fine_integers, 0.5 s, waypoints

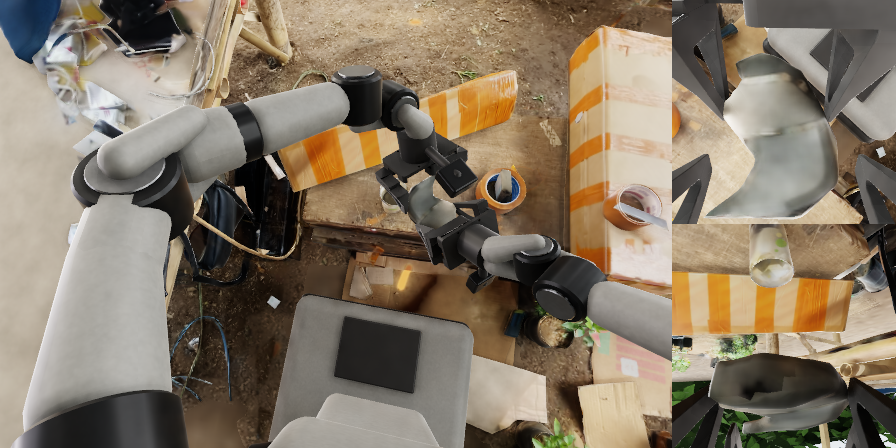R 355 -58 270, 50 53 -68, -66 75 9, 76. L 385 -27 301, -44 -29 -85, -67 74 9, 89. Camera 162 28 919, 23 14 -96, 19 -98 -10
35455,-5815,26993,-7959,22350,4678,7571,38548,-2679,30130,9674,-24135,1446,8933

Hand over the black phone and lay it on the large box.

34902,-9586,27567,-7392,22586,4508,3522,38375,1043,34612,9941,-24670,1245,9000
